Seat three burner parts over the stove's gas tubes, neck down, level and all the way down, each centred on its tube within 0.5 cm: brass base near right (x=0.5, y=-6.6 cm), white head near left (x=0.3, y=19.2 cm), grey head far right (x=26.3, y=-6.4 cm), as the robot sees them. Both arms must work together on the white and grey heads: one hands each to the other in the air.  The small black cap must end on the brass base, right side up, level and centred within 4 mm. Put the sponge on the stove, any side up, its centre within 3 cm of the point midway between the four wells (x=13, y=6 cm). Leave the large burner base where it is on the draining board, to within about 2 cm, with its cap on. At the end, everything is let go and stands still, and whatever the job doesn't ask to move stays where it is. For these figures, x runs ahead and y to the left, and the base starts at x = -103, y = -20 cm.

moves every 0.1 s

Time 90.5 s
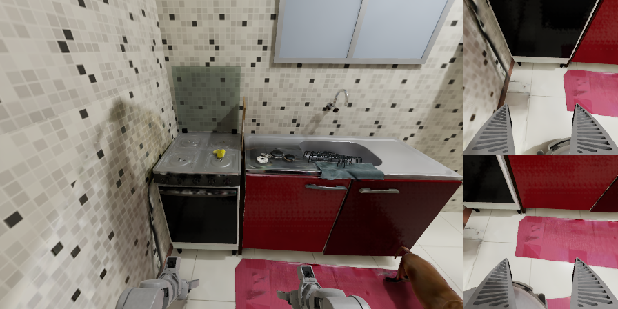C531 R558720340500588548600500501119e548612225 L446716349501585553600499501119e434612228 E500530

R494483513504498500500 L494483508504500500500 E501501
R487466526508497501500 L488466515508500500500
R484459531510496501500 L485458517509500500500
R484460531509496501500 L485458517509500500500
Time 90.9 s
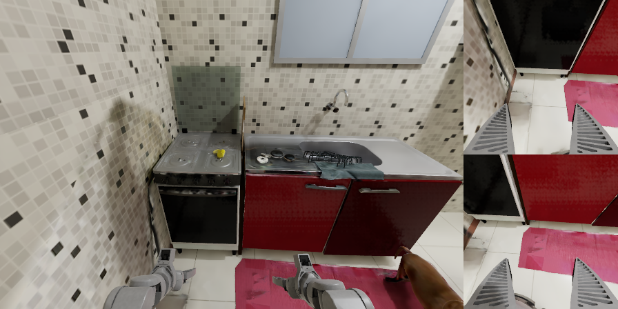C531 R554707350497582557600501505119e548612224 L441702355501579561600498501119e432612224 E500530

R484459531509496501500 L485459517509500501500
R485457533510496501500 L486459517509501501500
R485457533510496501500 L486457517509501500500
R484455533510496500500 L485456516509500500500
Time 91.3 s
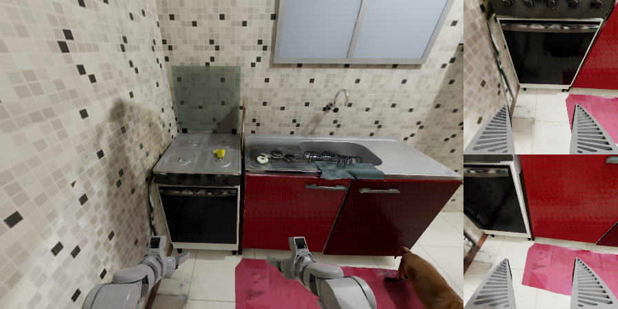C531 R548690362492574567599501510119e549612225 L435685362500571571600499500119e428610221 E500530

R484454533509497500500 L486456515508500500500
R484454532509497501500 L486456514507501500500
R484454530508497501491 L485456512506501500491
R483453528507497500491 L486456510506500501491
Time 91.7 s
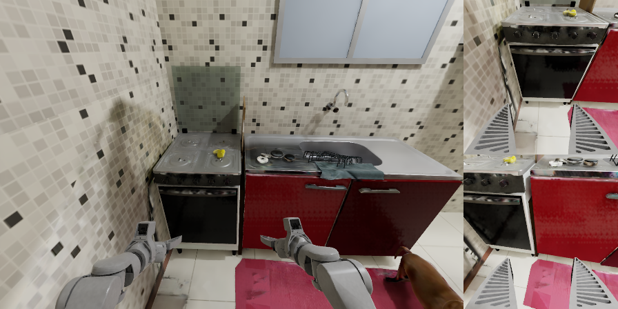C531 R541672374489566575599501514112e548613229 L429667367500563577600499500111e425609220 E500530

R483452527506497500490 L486455509506500501489
R483452527506498500494 L486455508505501500493
R482451526506498500488 L486455507504501500487
R483450524505499500491 L486453507504500500491
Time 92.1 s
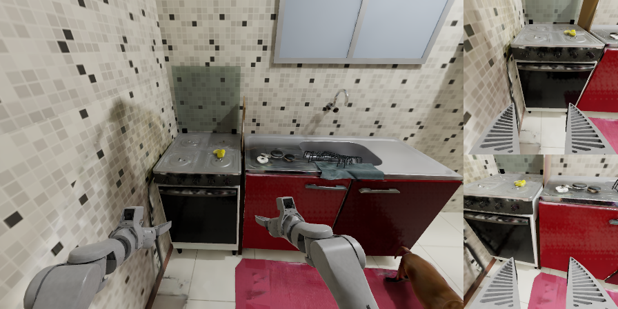C531 R535656383486560578598500517099e547613236 L424652370501559581600499500096e422609220 E500530

R484449524504499500488 L486453506504500500487
R483448524504499501492 L486453506504501500491
R484448524505499500487 L486453506504501500486
R483448523505499500491 L486452506504500500491
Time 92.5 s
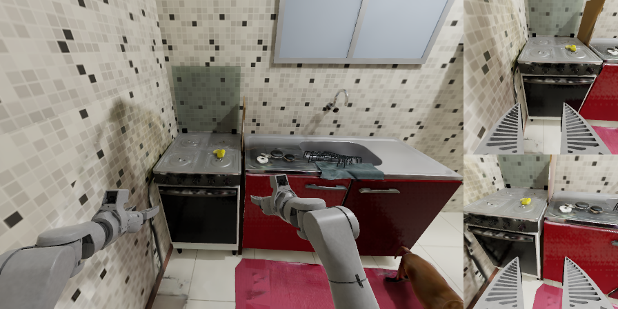C531 R527635392484556581598500519079e544611248 L416631372501554584600499500074e418608224 E500530

R491468515503499500500 L493471504
R498487507 L500489502
L502498500
hold
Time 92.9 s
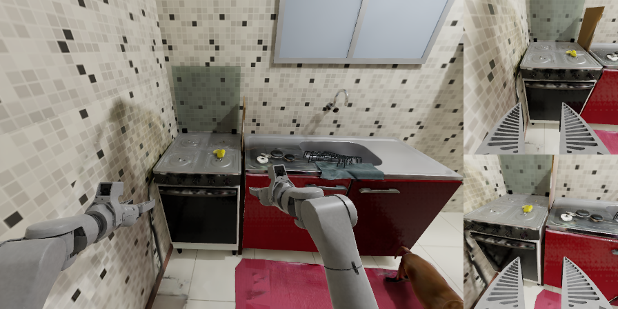C531 R525629395483554583598499520077e543610252 L415626373500553585600499500071e417608227 E500530

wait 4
B505500499
B510500497
B515500495
B519499494
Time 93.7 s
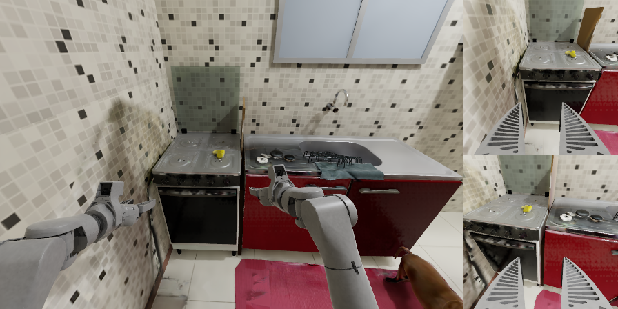C531 R525629395483554583598499520077e543610252 L415626373501553585600499500071e417608227 E500530

B521499493
B521499493
B522499493
B522499493
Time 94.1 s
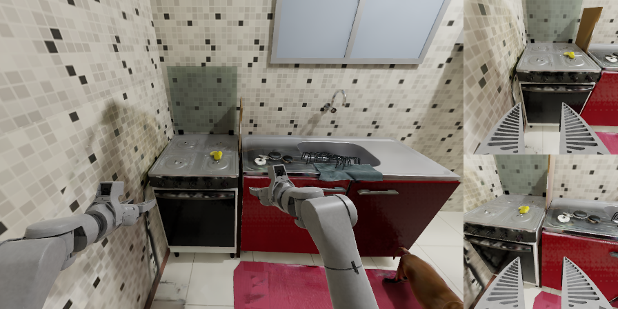C530 R529625401484554583598499519077e546606258 L419622379501553585600499499071e420604233 E500530

B522499493
B522498493
B522498493
B521498493
